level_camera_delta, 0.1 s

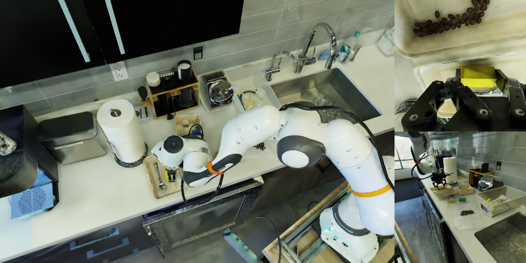R -125 1151 549, -12 98 16, 10 17 -98, 60. Camera 1188, 0 83 56, 100 0 0

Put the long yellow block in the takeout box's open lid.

R490509500501502504460
